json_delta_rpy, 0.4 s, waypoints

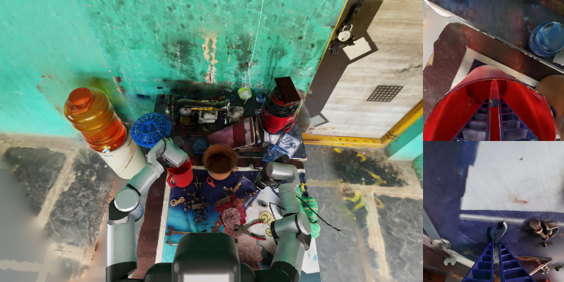R 513 -265 13, 14 23 -96, -85 53 0, 9. L 574 127 143, 31 3 -95, 39 -92 10, 13. Camera 33 -45 1310, 50 1 -87, -1 -100 -1

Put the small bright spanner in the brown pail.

{"right": {"position": {"x": -0.2, "y": -0.1, "z": -0.1}, "rotation": {"roll": 0.3, "pitch": -0.1, "yaw": -0.6}, "grip": 0.00}, "left": {"position": {"x": -2.0, "y": -2.0, "z": -8.0}, "rotation": {"roll": -0.1, "pitch": 0.3, "yaw": -0.1}, "grip": 0.23}}
